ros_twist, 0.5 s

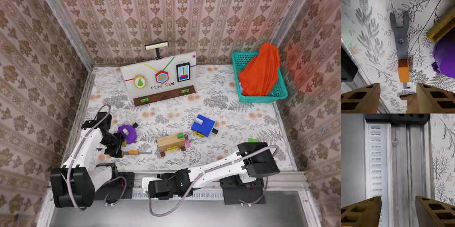R -35 78 72, 14 45 -88, 99 -2 15, 37. L 130 260 73, -4 -29 -96, 100 -8 -2, 39. Camera -165 4 949, 49 2 -87, 0 -100 -3

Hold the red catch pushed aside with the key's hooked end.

right_twist: {linear: {x: 0.000, y: 0.000, z: 0.000}, angular: {x: 0.00, y: 0.00, z: 0.00}}
right_gripper: {position: 0.038}
left_twist: {linear: {x: 0.000, y: -0.009, z: -0.029}, angular: {x: -0.01, y: 0.01, z: -0.01}}
left_gripper: {position: 0.040}
